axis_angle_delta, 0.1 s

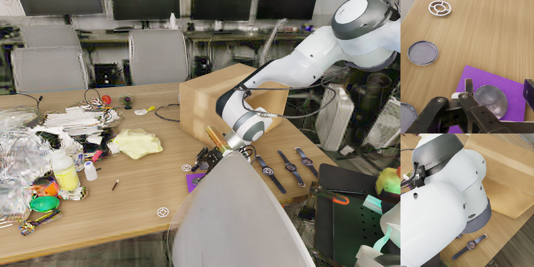R 607 -91 40, 55 51 -66, 77 -62 15, 54. Camera 309 544 700, 35 -76 -55, -90 -43 3

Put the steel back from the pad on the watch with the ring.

position: 0.0 0.4 0.9; rotation: -0.90 0.35 0.28 14.2
